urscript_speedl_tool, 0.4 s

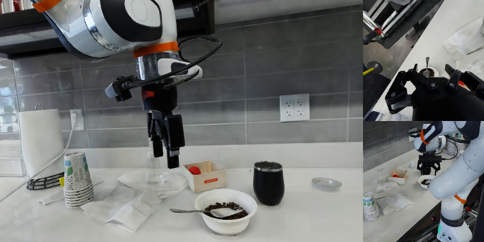R -43 127 403, 0 100 1, -43 0 90, 84. Camera 322, -1 10 99, 100 7 0

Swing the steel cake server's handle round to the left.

speedl(in_tool([0.000, -0.001, 0.000, 0.00, 0.00, 0.00]), a=5)
rq_move(0)
